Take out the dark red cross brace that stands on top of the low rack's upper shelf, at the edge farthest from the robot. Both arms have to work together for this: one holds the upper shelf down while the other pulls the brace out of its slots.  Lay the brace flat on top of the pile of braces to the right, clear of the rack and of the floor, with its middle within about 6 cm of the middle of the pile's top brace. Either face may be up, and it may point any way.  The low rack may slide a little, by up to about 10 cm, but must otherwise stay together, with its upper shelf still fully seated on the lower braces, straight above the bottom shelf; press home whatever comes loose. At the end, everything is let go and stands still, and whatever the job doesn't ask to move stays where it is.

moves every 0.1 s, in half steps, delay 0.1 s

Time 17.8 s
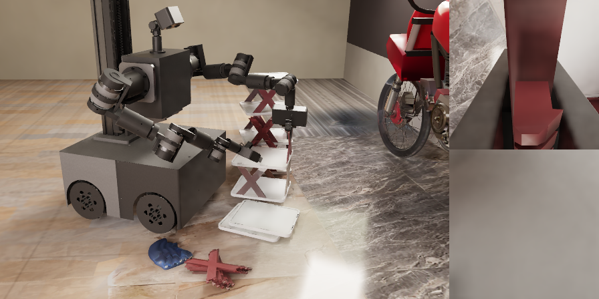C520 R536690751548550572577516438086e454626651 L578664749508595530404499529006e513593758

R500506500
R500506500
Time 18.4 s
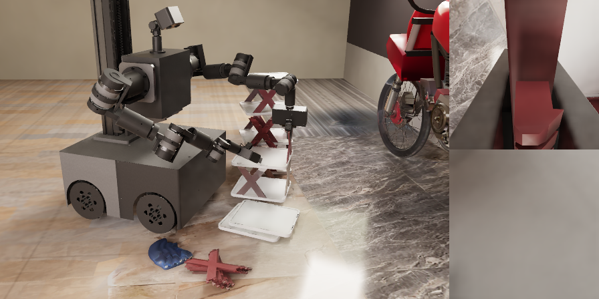C520 R536691752548549573578516439086e454626651 L578664749508595530404499529006e513593758

R500506500
R501506501
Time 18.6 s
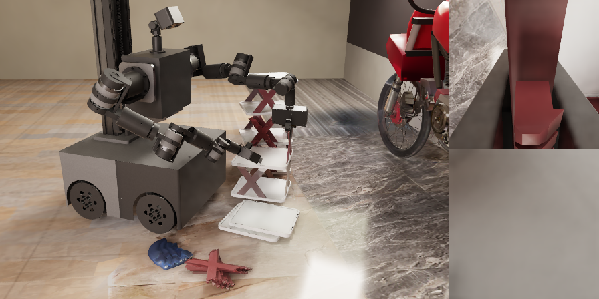C520 R536691752548549573578515439086e454626652 L578664749508595530404499529006e513593758

R501504501
R500500500
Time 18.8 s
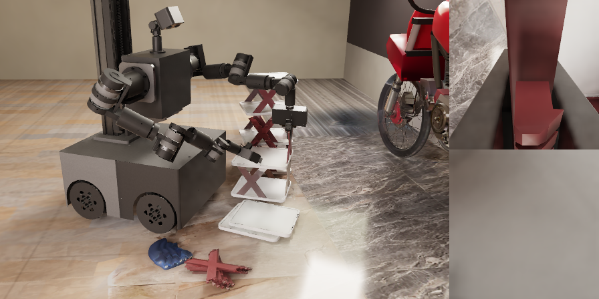C520 R536691752548549573578515439086e454626652 L578664749508595530404499529006e513593758

hold
hold
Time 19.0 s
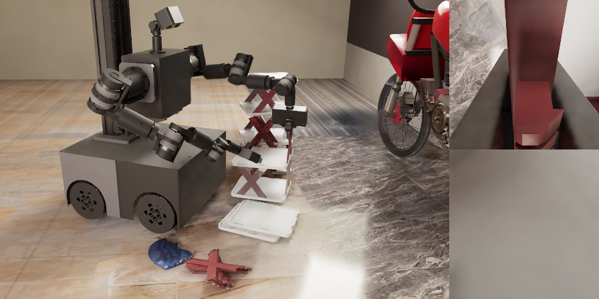C520 R536691752548549573578515439086e454626652 L578664749508595530404499529006e513593758

hold
L500496503496500502495
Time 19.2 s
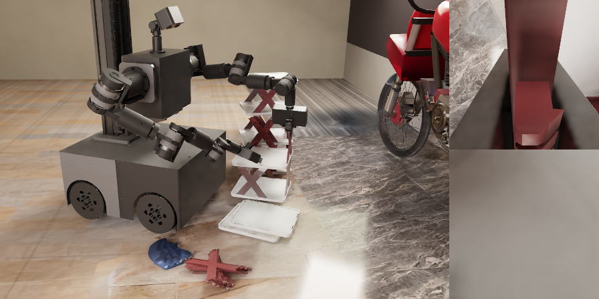C520 R536691752548549573578515439086e454626652 L578664749508595530404499529006e513593757

L502492507493500502495
L503492508493500502495
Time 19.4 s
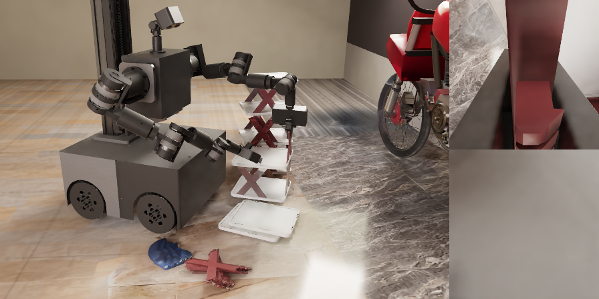C520 R536691752548549573578515439086e454626652 L578664749508595529404499529006e512591756

L502492507493500502495
L500494500497500500495
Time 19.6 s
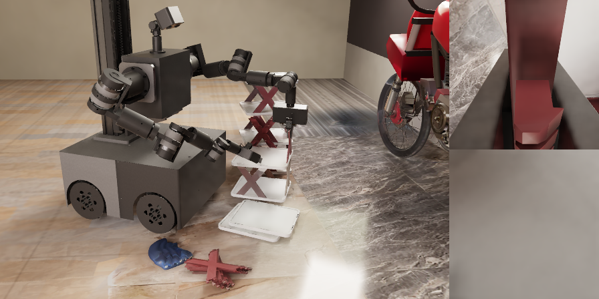C520 R536691752547549573578515439086e454626652 L578663750507596526404499529006e511587756

L498496493504500498495
L497498492508500497495
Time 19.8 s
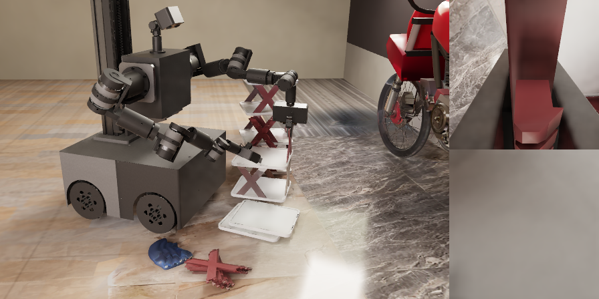C520 R536691752547549573578515439086e454626652 L578662750507596526404499529006e511586756

L498500493508500497495
hold
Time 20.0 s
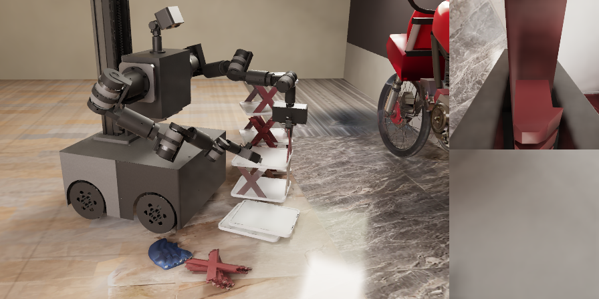C520 R536691752547549573578515439086e454626652 L578662749508595529404500529006e512588756

L499494501
L500486500
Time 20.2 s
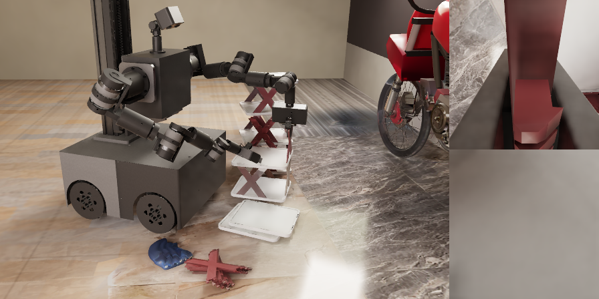C520 R536691752547549573578515439086e454626652 L578662749508595530404499529006e512590757

L500480500e504502504
L500478500
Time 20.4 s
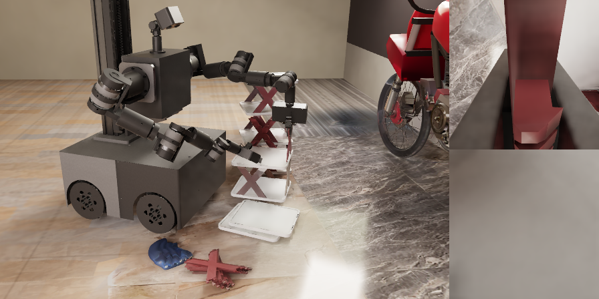C520 R536691752547549573578515439086e454626652 L577660749508595530404499528006e512589757

L501486499
L500496500
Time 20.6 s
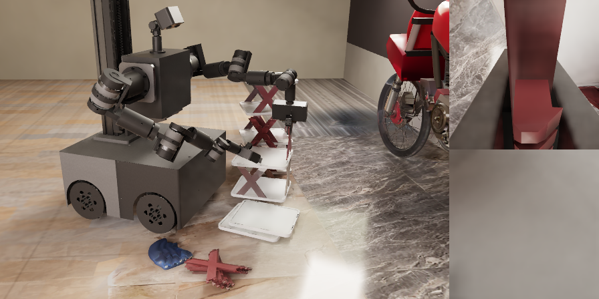C520 R536691752547549573578515439086e454626652 L577658749508595530404499528006e512589756

hold
hold
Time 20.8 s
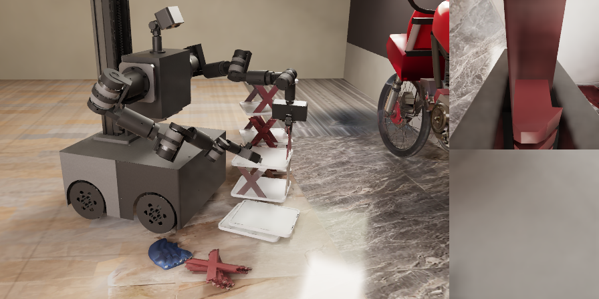C520 R536691752547549573578515439086e454626652 L577658749508595531404499528006e512589756

hold
hold
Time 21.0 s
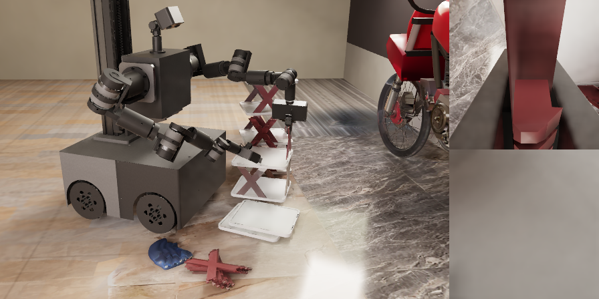C520 R536691752547549573578515439086e454626651 L577658749508595531404499528006e512589756

R504484490500502497500 L495486493496494502495e512496511
R506468481501504496500 L492472488489486503495e518486516
R514446470503508494500 L491456481485476505495
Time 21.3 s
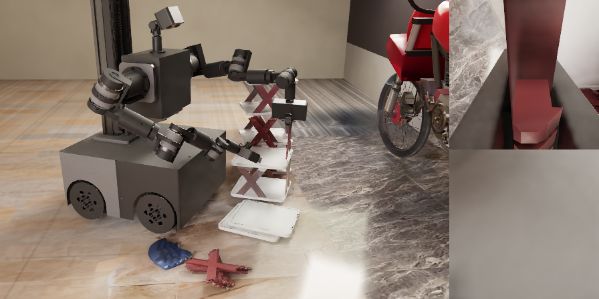C520 R535689751548549573577515438086e455626648 L576656748506596528403499526006e513588757

R518432462502512491500 L487444475482470505495e524462524
R519428458504512490472 L486442477479470505495e508444512
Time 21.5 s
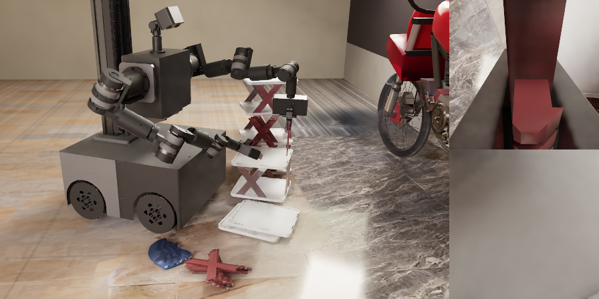C520 R537683748552547571575514436086e455626642 L575651746502597523401499515006e516586760

R516428458504510493472 L484440472479470505495e497434503
R516428458502510491490 L484440472479470505495
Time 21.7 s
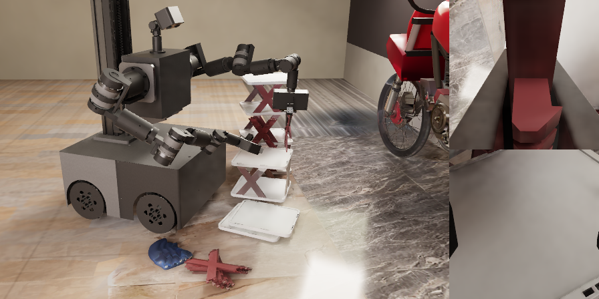C520 R539675744556544570573512433065e455627636 L574645743498599515400497504006e517581761

R518428459502510491500 L486442477479470505495e486430501
R516430461504512493500 L486440474478468504495e482428500
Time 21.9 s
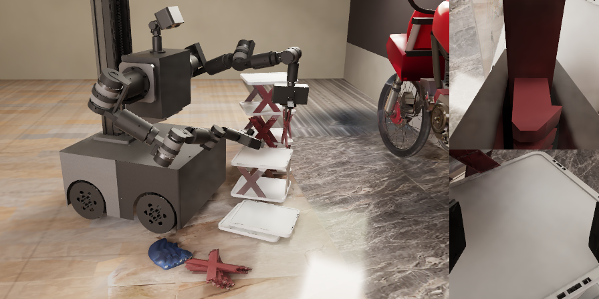C520 R540667739560542568571510431060e456626631 L572639740494600507400495493006e517575762

R515428462502510491500 L486438471478470504495
R516428461502510491500 L486438471479470505495
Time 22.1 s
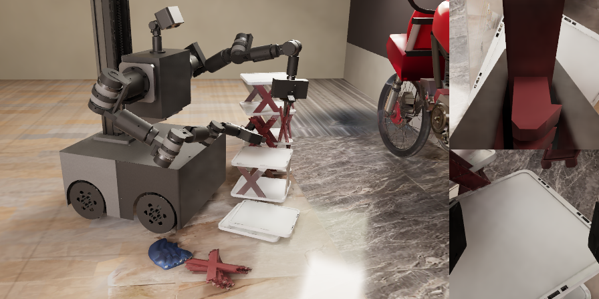C520 R542659735564539566569509428059e456625627 L570632738492600498402492481006e515567762

R518426459504512490500e494500473 L484440472479468505495
R516430461502510491500e493502478 L486440474479470505495
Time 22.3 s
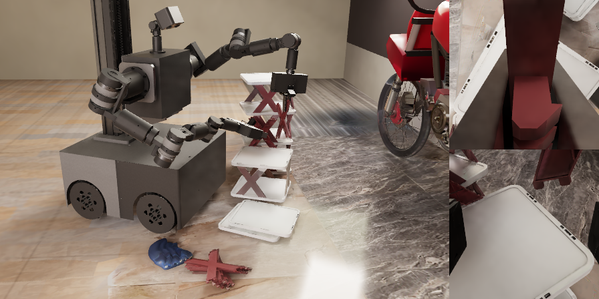C520 R544651731568536564566508425059e456624623 L569626735491599489405488470006e513561763

R516428461504510493500 L487438472479470505495
R515430462504510493500 L487440472479470505495e470432519
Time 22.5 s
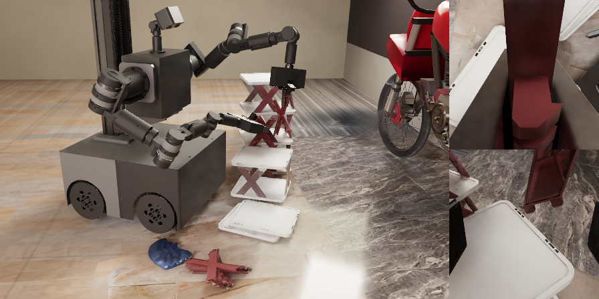C520 R545644727571533562564506423059e456624621 L567620732491598480410483461006e511555763

R515428460504510493500 L487438472479470502495e464428522
R513442468504510493500 L489450479485476502495
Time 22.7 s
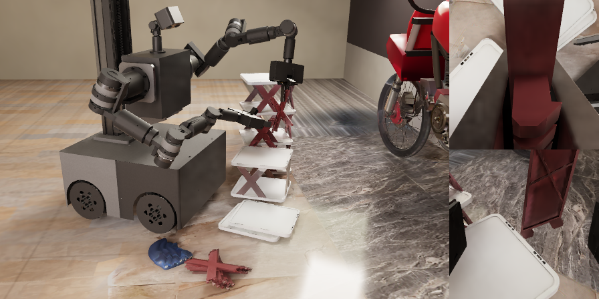C520 R547636723574530560561506421059e456623619 L566613729492595471415478452006e508548765

R511454475503508494500e494510497 L491460483486480504495
R505478488e494510503 L494480492493490502495
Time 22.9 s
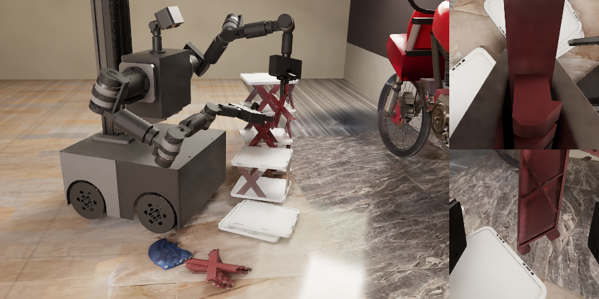C520 R548630720577527557558505419059e456622617 L565608727493594465420474446006e505543767

R500496497 L500494497
hold
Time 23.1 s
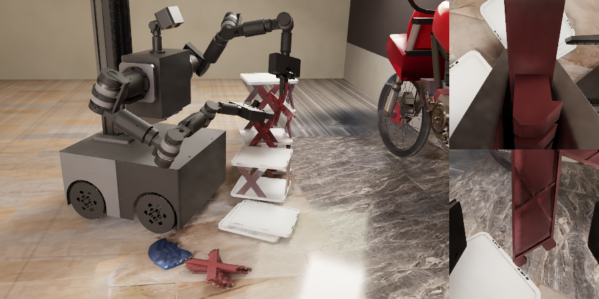C520 R549628718578526556557505418059e455623618 L564607726494593463422473444006e504542767

hold
hold
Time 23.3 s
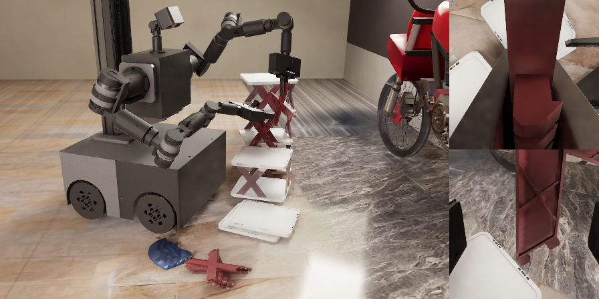C520 R549628719578526557557505418059e455623618 L565606726494593463421473444006e504542767

hold
R515504508e506498511
R546516523e515492537
R564520536503500503500e520488558
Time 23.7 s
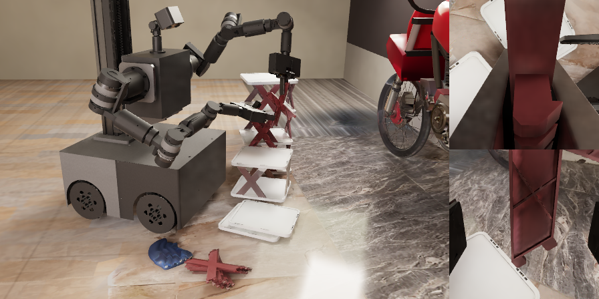C520 R552630719578527556557505418059e456623620 L565606726494593463421473444006e504542767

R550514531e515488549
R521504516e507494522
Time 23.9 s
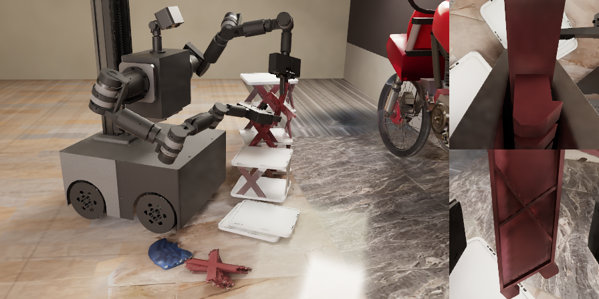C520 R558632723578527556557507418059e458622625 L565606726494593463421473444006e504542767

R504500504
hold
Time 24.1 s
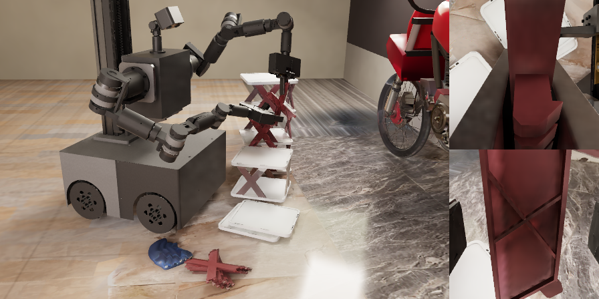C520 R560632724578527556557507418059e458621627 L565606726494593463421473444006e504542767

hold
hold
R500500500500500500460
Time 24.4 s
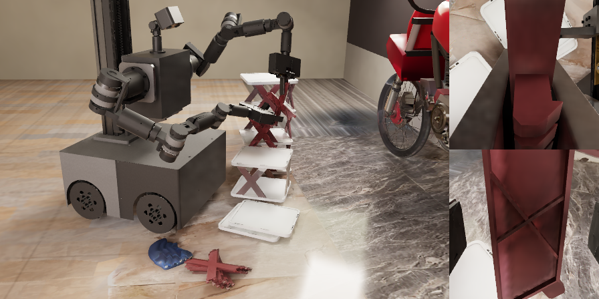C520 R560632724578527556557507418059e458621627 L565606726494593463421473444006e504542767

R500500500500500500460
R500500500500500500463
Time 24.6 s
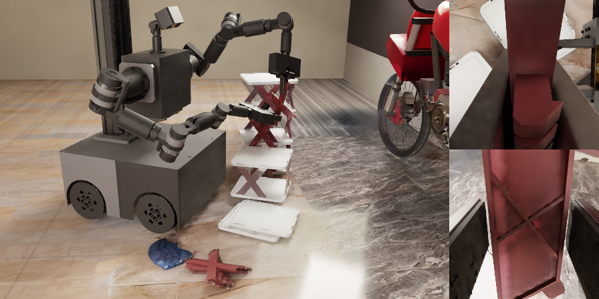C520 R560632724578527556557507418034e458621627 L565606726494593463421473444006e504542767

R500500500500500500469
R500500500500500500469
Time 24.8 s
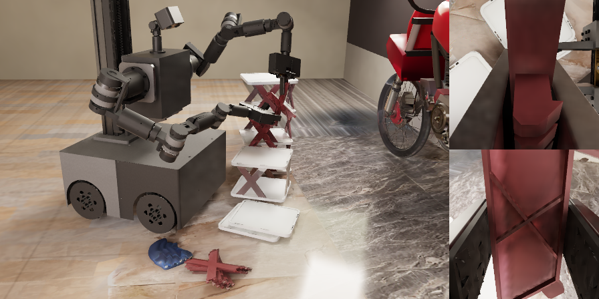C520 R560632724578527556557507418031e458621627 L565606726494593463421473444006e504542767

R500500500500500500469
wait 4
L500500500500500500521
L499500501500500500521
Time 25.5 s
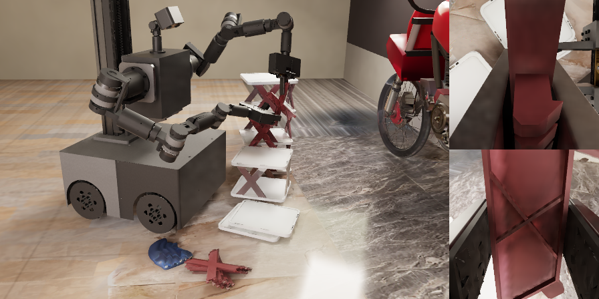C520 R560632724578527556557507418031e458621627 L565606726494593463421473444012e504542767

L500500500500500500508
hold
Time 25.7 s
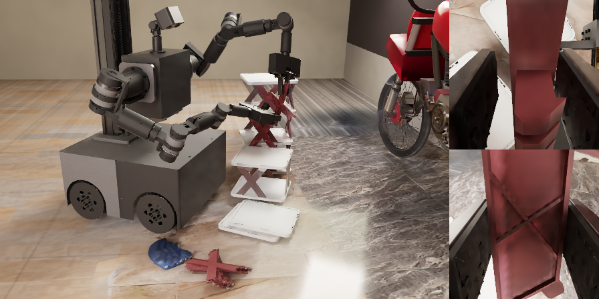C520 R560632724578527556557507418031e458621627 L564607726494593463422473444026e504542767

hold
hold
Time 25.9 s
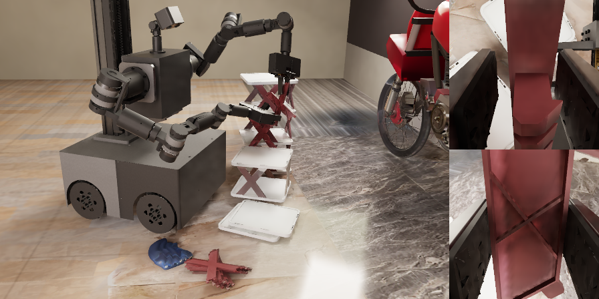C520 R560632724578527556557507418031e458621627 L565606726494593463421473444026e504542767

L495468514500500500526
L493436529500500500526
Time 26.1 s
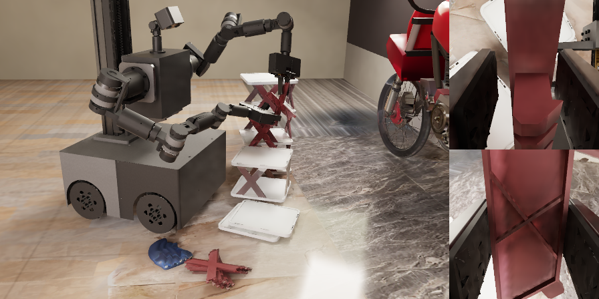C520 R560632724578527556557507418031e458621627 L564606726494593463421473444036e504541767

L481418542499500499507
L464416551
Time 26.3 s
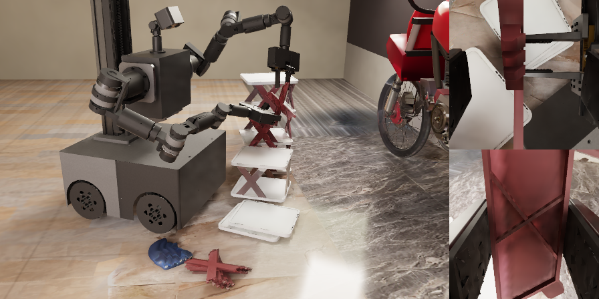C520 R560632724578527556557507418031e458621627 L563598730494593463421473445052e503538770

L477450531e479462527
L496484507e495484517
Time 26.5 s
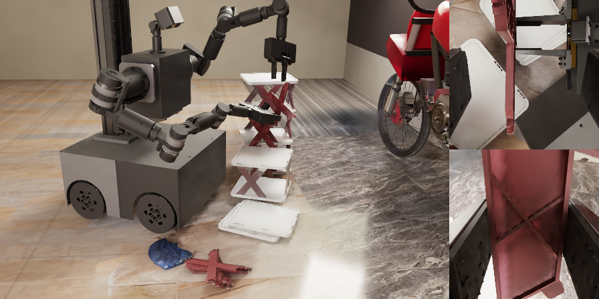C520 R560632724578527556557507418031e458621627 L559590735494593463421473445052e500533772

hold
hold
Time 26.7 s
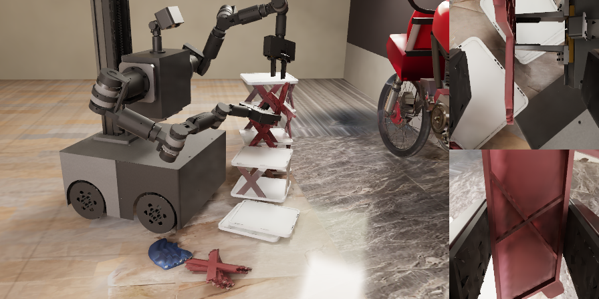C520 R560632724578527556557507418031e458621627 L559589735494593463421473445052e499532774

hold
R506516478502506504490e495506493
R518562417502520518490e486516474
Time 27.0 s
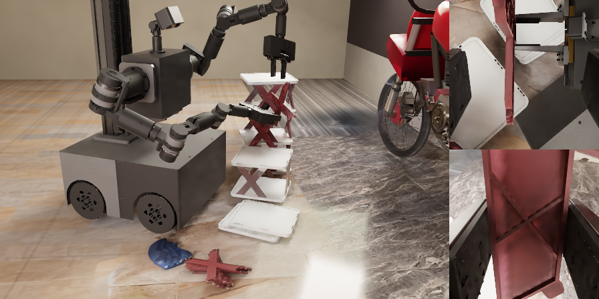C520 R560632724578527556556507418031e458621627 L559589735494593463421473445052e499532774

R526626337503536538490e473528446
R507678274504550555490e457534426
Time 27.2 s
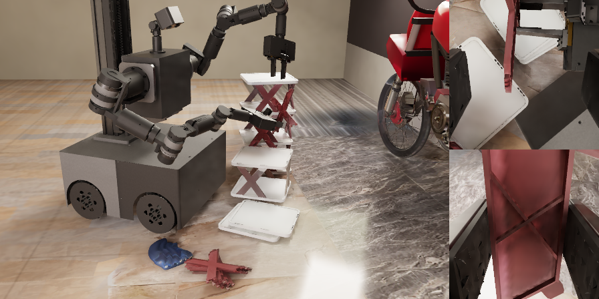C520 R562641712580534549548513413031e456623623 L559589735494593463421473445052e499532774

R465722223505562569490e440538411
R464636330502536542490e460522445
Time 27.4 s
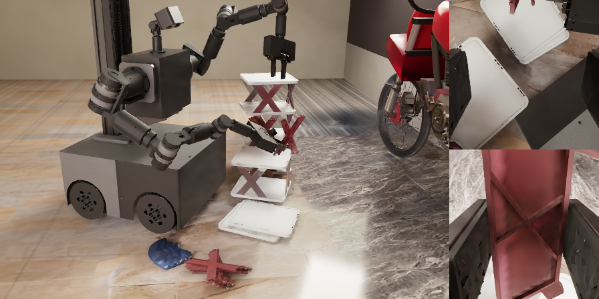C520 R562662686579552533525523406031e452627615 L559589735494593463421473445052e499532774

R424642324501538547490e450520442
R349700253502558572490e422526416
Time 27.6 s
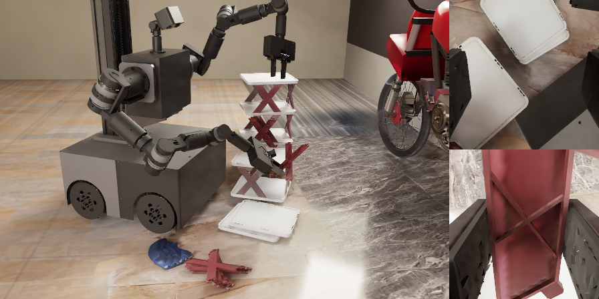C520 R557678667573565523507526404031e446630608 L559589735494593463421473445052e499532774

R391630334500538548490e446514443
R364610355502534548490e441508446
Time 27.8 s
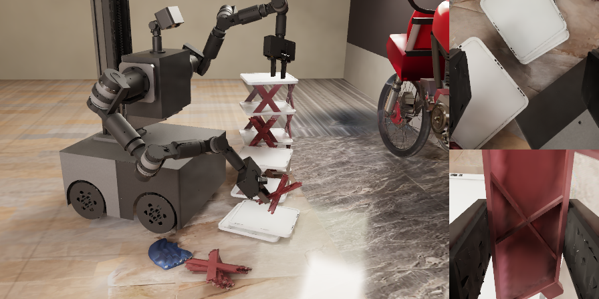C520 R542697643558581510482525405031e439632600 L559589735494593463421473445052e499532774

R280638314506548568490e411508428
R345588376502532545490e438504452
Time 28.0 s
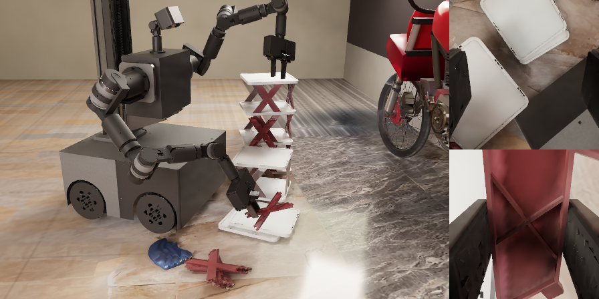C520 R525710627542591505464521409031e433633595 L559589735494593463421473445052e499532774

R354556411502526540490e446498462
R306558398503532551490e431494454
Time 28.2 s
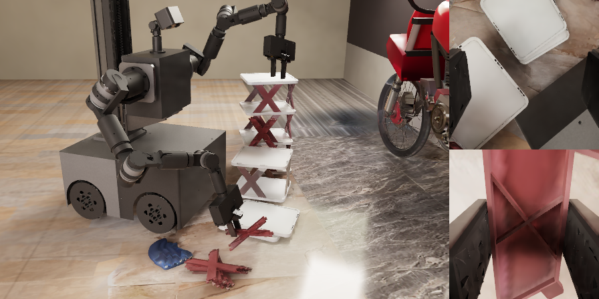C520 R509718615527596502451515414031e425633589 L559589735494593463421473445052e499532774

R313544409501530547490e433492458
R390518455503518527490e459494477
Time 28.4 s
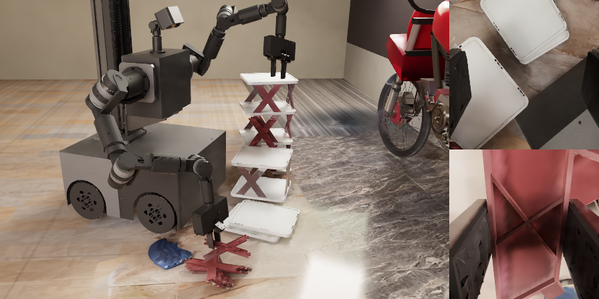C520 R488724604508600500440505420031e419633585 L559589735494593463421473445052e499532774

R459506482502506510490e484496491
R493502496
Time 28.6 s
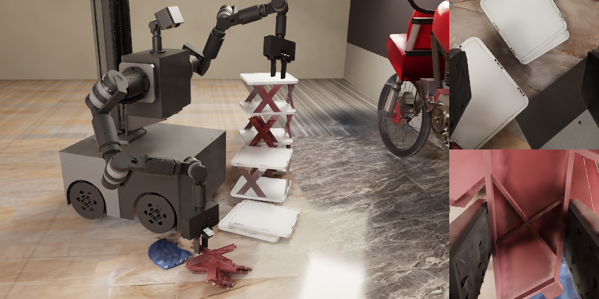C520 R479725600500600500435501424031e415632583 L559589735494593463421473445052e499532774

hold
hold
